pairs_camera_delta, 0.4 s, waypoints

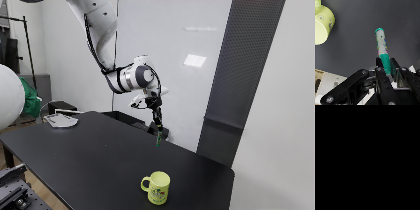R 16 111 766, 24 93 27, 7 -30 95, 17. Camera 573, 13 -95 -29

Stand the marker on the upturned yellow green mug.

position x=+11 y=+37 z=-151 rotation rx=-0.8 ry=-0.5 rz=+0.4 grip=-17
